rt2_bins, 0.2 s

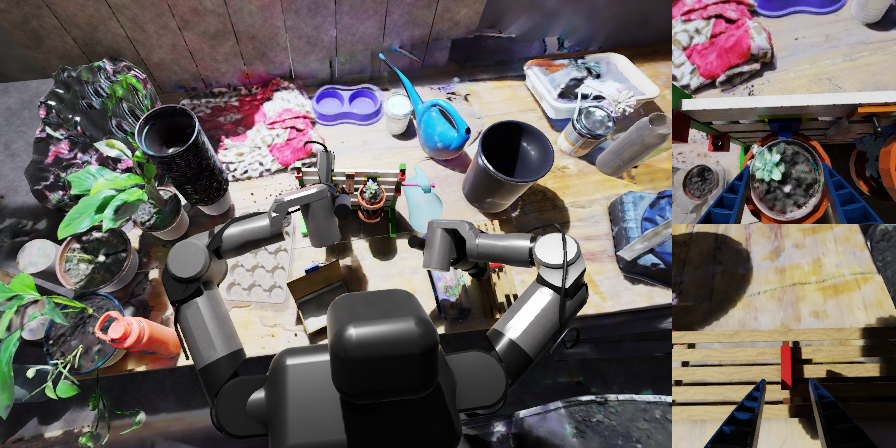R 304 -426 73, -1 -71 -70, -100 1 0, 36. L 514 24 216, 64 -8 -77, -12 -99 0, 54. Camera 19 30 1137, 39 -2 -92, -9 -100 -2

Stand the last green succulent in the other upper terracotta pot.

0 128 128 128 128 128 128 166 128 128 128 128 128 128 223
